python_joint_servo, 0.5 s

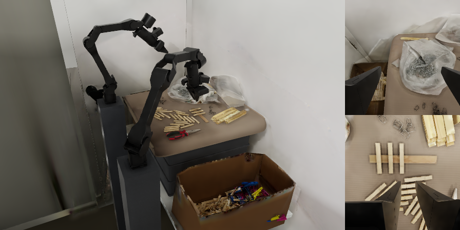R joints 35 129 123 -76 6 33, 392 -54 109, 17 -1 -99, 3 -100 1, 20. L joints -1 70 75 -44 -1 0, 354 307 284, 77 0 -64, -1 -100 -1, 86. Camera -164 -1051 632, 34 81 -48, 92 -39 1
right.servo_j([0.612, 2.253, 2.144, -1.328, 0.105, 0.578])
right.gripper.move(0.020)
left.servo_j([-0.010, 1.223, 1.307, -0.775, -0.010, 0.008])
left.gripper.move(0.086)

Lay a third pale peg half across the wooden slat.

finish()
